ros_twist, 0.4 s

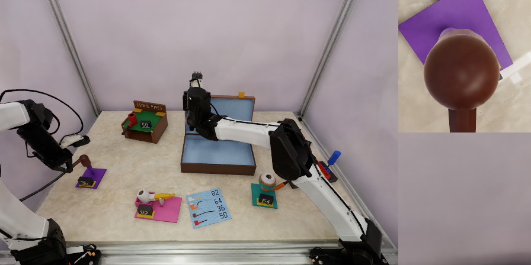R 535 24 249, 100 -5 2, -5 -100 -1, 47. L 258 466 106, 5 -12 -99, -55 -83 7, 7. Camera -172 28 638, 76 -1 -65, -1 -100 1

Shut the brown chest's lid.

right_twist: {linear: {x: 0.003, y: -0.001, z: 0.000}, angular: {x: 0.00, y: 0.00, z: 0.00}}
right_gripper: {position: 0.049}
left_twist: {linear: {x: -0.002, y: 0.000, z: -0.001}, angular: {x: 0.00, y: 0.00, z: 0.00}}
left_gripper: {position: 0.000}
